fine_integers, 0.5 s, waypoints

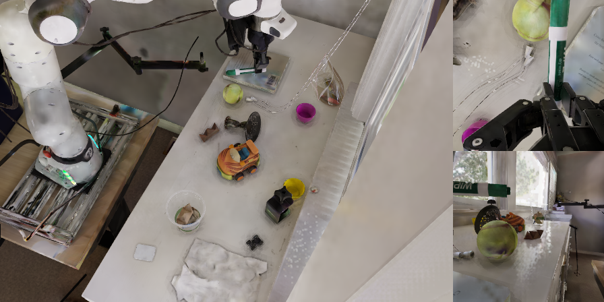R 482 353 115, 0 -2 -100, -47 88 -2, 16. Camera 679 -485 1009, -18 50 -85, 94 33 0
48200,35288,11527,7606,-30444,296,1611

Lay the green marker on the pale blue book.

49122,42421,8049,6505,-30725,26,0
